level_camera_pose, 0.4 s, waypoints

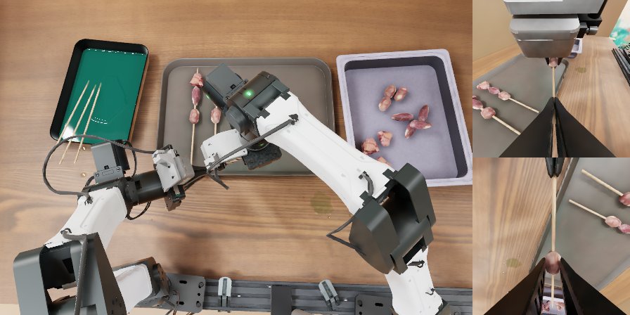R 5 767 253, -1 100 1, -37 -1 93, 21. L -96 778 215, 88 34 34, 36 0 -93, 3. Camera 880, -4 95 30, 100 4 0
R501692313499600501463499593021 L476695304588534534536500407003

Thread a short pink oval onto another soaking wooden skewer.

R501691313498600500463499593011 L476695304588534534536500407000
